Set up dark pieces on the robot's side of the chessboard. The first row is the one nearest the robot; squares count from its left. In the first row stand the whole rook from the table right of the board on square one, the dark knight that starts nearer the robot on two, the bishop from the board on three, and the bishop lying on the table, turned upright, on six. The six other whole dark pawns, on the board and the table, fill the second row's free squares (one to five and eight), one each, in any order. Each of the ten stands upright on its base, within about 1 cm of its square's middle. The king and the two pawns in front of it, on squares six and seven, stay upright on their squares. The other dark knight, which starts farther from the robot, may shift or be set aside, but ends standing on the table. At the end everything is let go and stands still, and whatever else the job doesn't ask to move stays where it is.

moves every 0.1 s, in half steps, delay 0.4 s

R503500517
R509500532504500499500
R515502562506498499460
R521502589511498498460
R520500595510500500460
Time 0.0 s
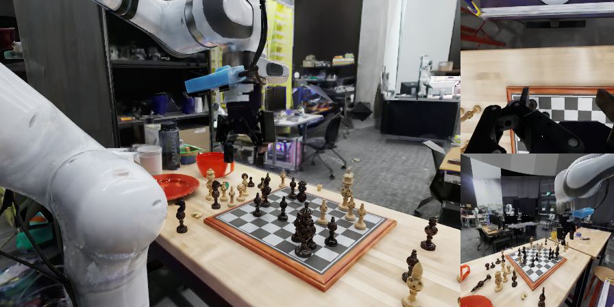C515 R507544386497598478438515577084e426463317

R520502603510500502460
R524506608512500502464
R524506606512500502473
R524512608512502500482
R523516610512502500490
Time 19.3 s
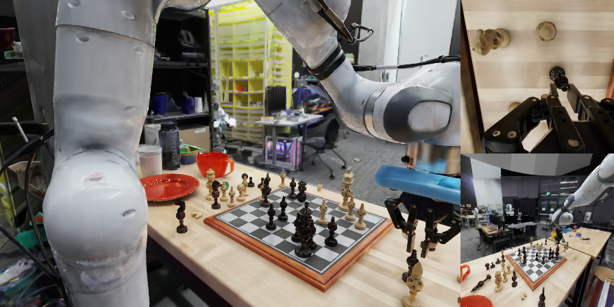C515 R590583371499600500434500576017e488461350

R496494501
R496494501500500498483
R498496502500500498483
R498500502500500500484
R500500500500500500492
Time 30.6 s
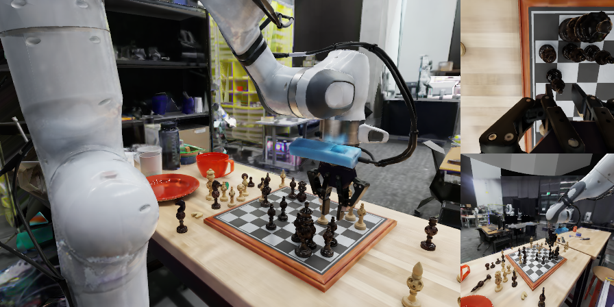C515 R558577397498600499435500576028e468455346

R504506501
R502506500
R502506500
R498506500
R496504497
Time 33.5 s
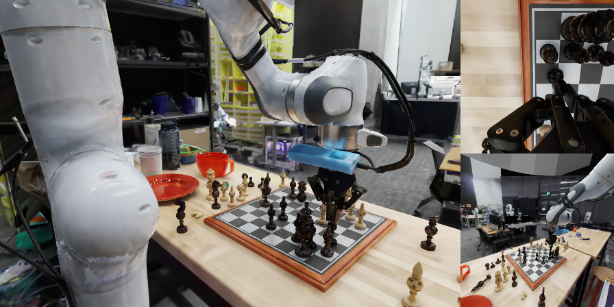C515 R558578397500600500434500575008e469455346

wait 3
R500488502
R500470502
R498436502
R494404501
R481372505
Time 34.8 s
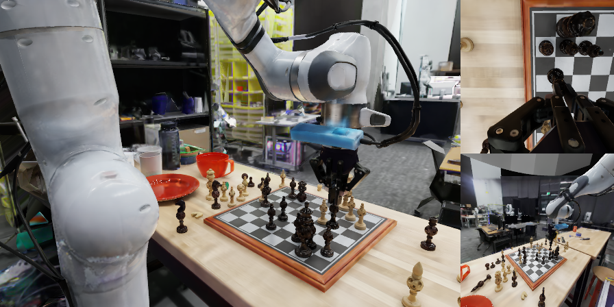C515 R557560399499600499435500576008e462454342

R413488531
R414516527
R412534527
R427532520506500501492
R449552513508500499492
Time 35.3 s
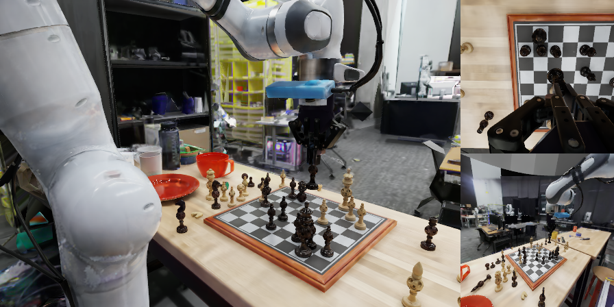C515 R545546406500600498434502576008e452454337

R470570507511502498492
R481586503510502500492
R486594501508502499492
R489590504508502499492
R491580506508502499492
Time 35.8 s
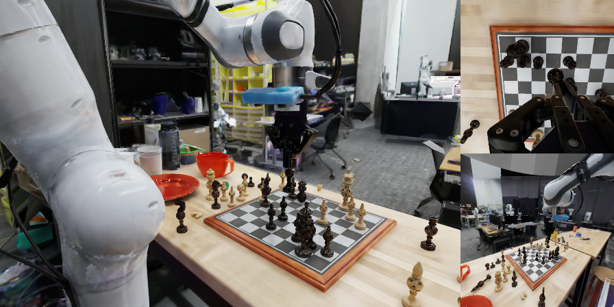C515 R535553409500600496434503575008e449454336

R493558507508502501492
R493548507508500501492
R492540509508500499492
R492538509508500499492
R491530506508500499492
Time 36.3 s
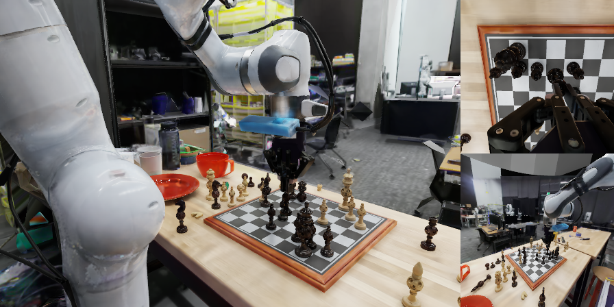C515 R534568409500600497434503575008e452454338

R491528506506502499492
R491526506506502499492
R491526506506502499492
R493526505508500499492
R493526505508500499492
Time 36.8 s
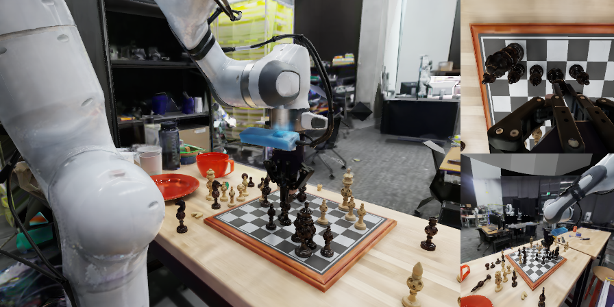C515 R534572409500600497434502575008e455454340

R493526503506500499492
R493520503506500499492
R493516503506500499492
R493510503506500499492
R493508503506500499492
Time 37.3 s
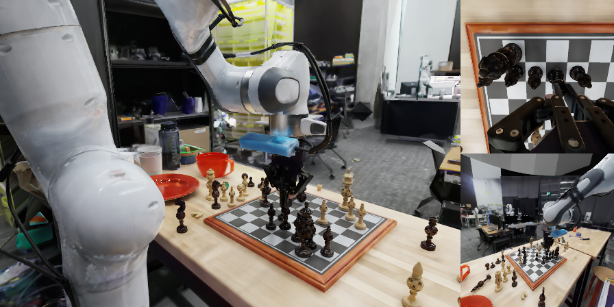C515 R534575409500600497434502575008e456454341

R493506503506500499492
R493504503
R494500501
R496496499
R498494500
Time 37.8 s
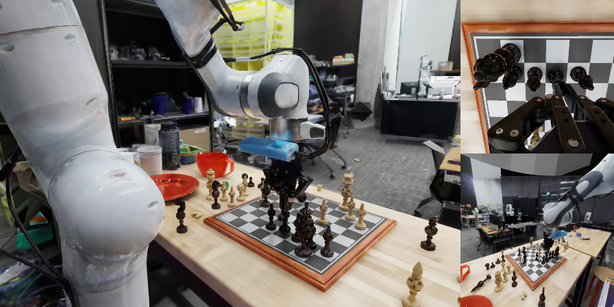C515 R534577409500600498435502576008e456454341

R498494500
hold
hold
hold
hold
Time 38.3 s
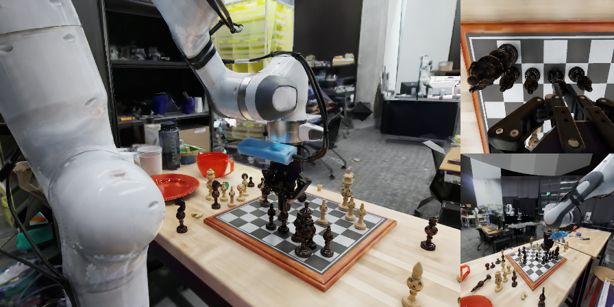C515 R533577410501600500435500576008e456454341

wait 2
R500506500
R500510500
R500510500500500502514
R502508500500500502511
R504506503500500500511
R506506503
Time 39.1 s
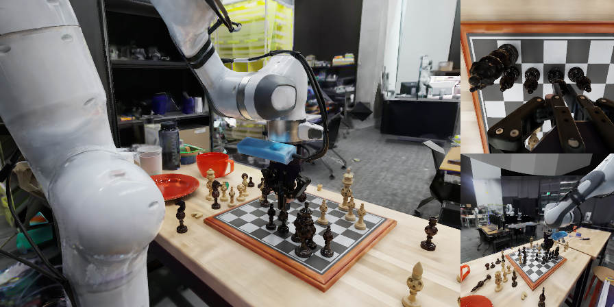C515 R533577409500600500434500575008e455454341

R506506503
R506506503
R506506503
R504504503
R504504501
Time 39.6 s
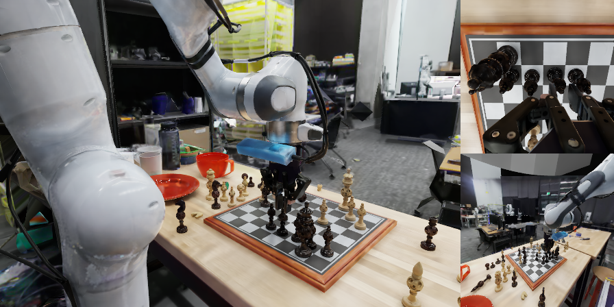C515 R533578409500600500434500575020e455454341

hold
hold
R502484500
R502468500
R504446513
R504426523
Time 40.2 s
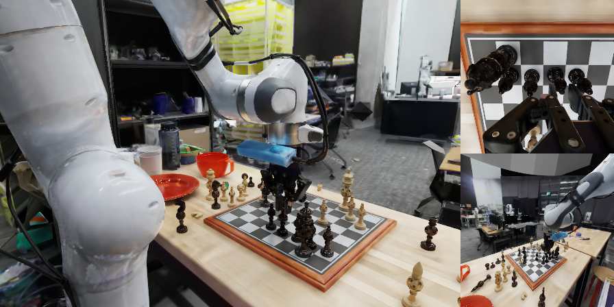C515 R533579410500600500434500575020e456454341

R503430541498502502509
R502442555498502502509
R501466561497504504507
R501486561497504504500
R502498547495506505500
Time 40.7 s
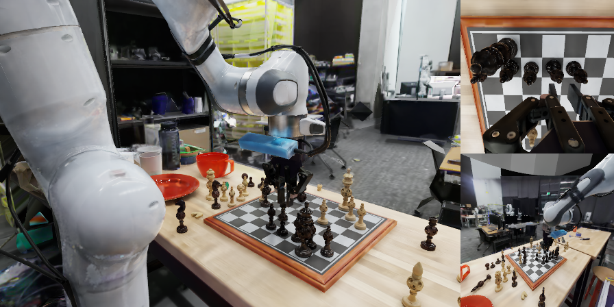C515 R535571414502600501433500575025e456454341

R503506539495506505500
R502506533495506505500
R503506531495506505500
R500502522497506504500
R501502518497506504500
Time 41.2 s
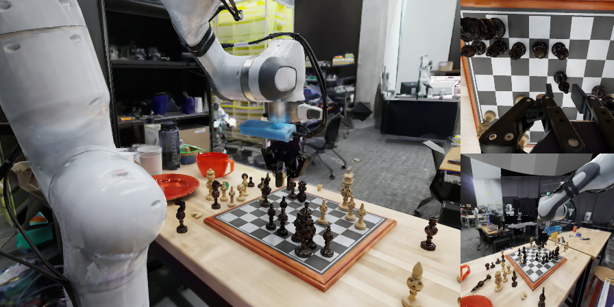C515 R536569423502600501433500574028e458454344

R499504516498506502500
R499506516498506502500
R499506516498506502500
R500508514
R502510513
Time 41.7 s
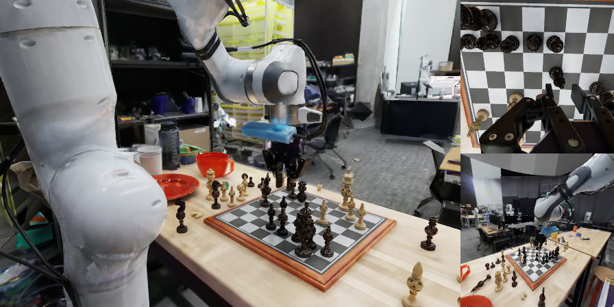C515 R536570426501600501433500574028e461454347

R502506511
R503502509
R501498508
R501494508
R501494506
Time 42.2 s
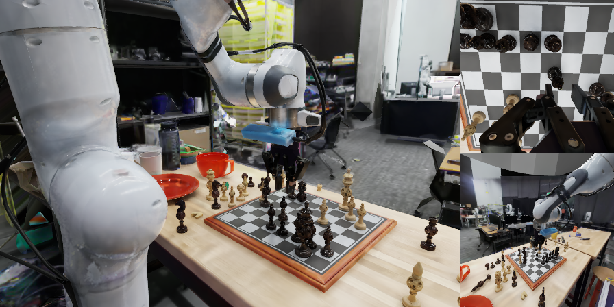C515 R536573427500600500433500574028e463454349

R502496502
hold
hold
R499500496
R499500496
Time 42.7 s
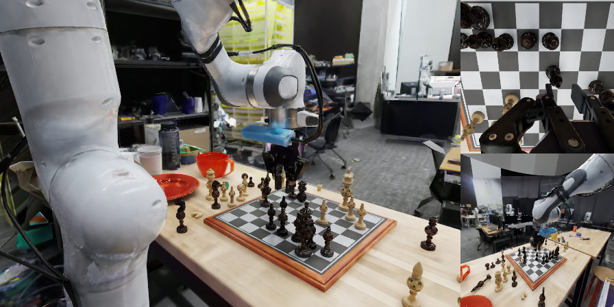C515 R536572428500600501435500576028e463454349

R499500496
R499500496
R501498496
hold
hold
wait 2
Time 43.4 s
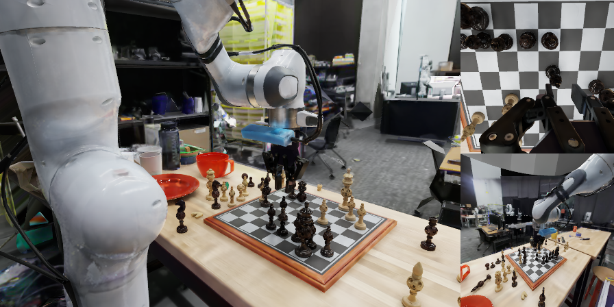C515 R536573428500600500435500576028e464455349

hold
R500510500
R500518500
R500522500
R502524500
R502526502
R503526505
R505522505
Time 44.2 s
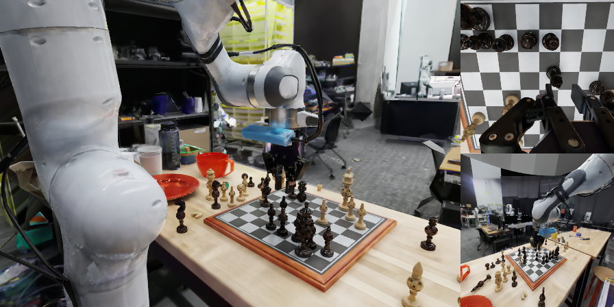C515 R536573428499600499435500576028e464455350

R503520505
R504520503
R504516503503500496489
R502512502503500496489
R502510502505500497491
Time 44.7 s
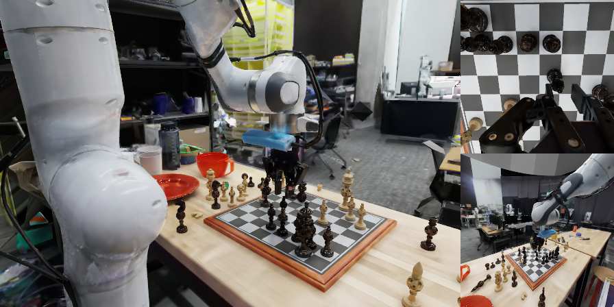C515 R536577428498600498435500576028e466455351

R502508502
R502508502
R502508502
R500508500
R498506498
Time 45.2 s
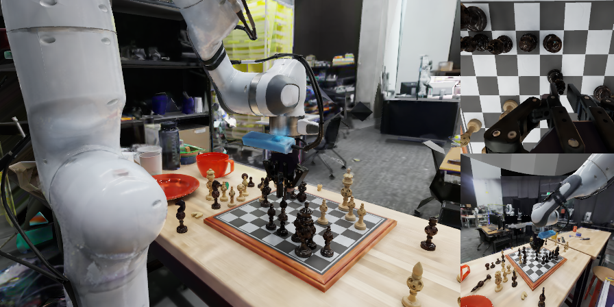C515 R536578428499600498435500576017e467455352

R498502498
R498500500
R498498500500500500483
R498496500500500500483
R498496500500500500485
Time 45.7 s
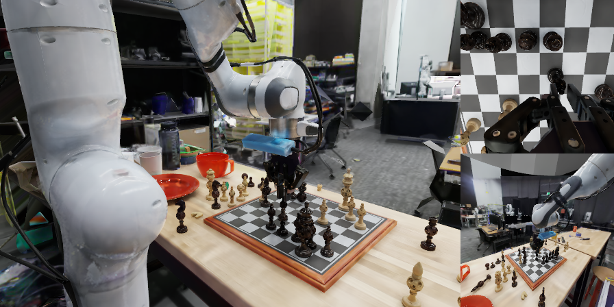C515 R536579428500600500435500576017e467455352

R498496500500500500491
R498496500500500500491
R498496500500500500491
hold
hold
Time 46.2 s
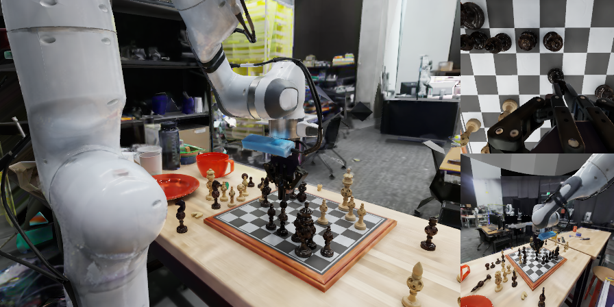C515 R536579428500600500435500576009e466455352

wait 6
R498486498
R498472500
R477456502
R458444507
R437452513
R420466514
R415484511
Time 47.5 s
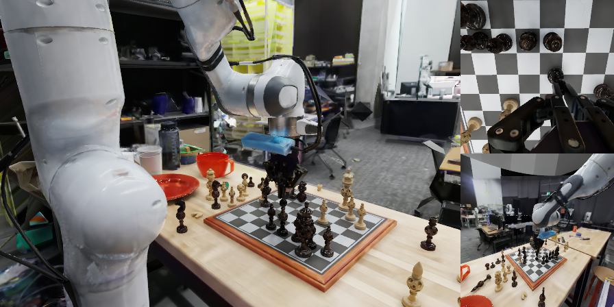C515 R536576428500600500435500576009e464455350

R415496509
R424504507
R434506507
R452504506
R468512507
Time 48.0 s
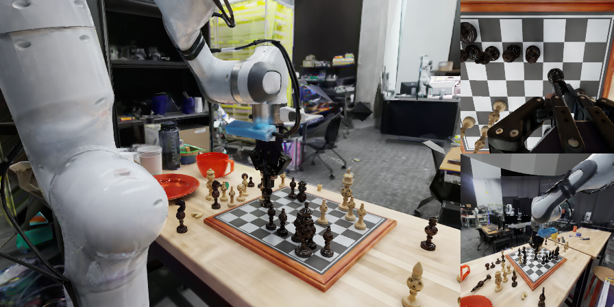C515 R523570430501600500434501575009e457454346

R481518507
R486522510
R490524512
R493524515
R495526515
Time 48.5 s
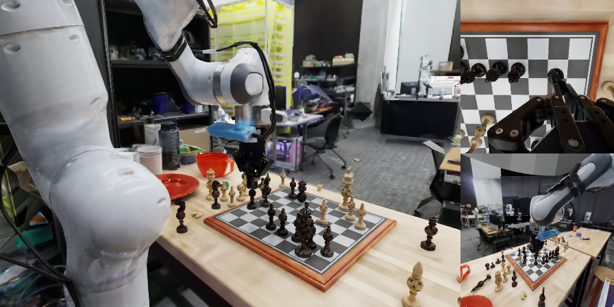C515 R515572430500600498434501576009e453454343

R497522518
R497522518
R497522518
R497518518
R497514518
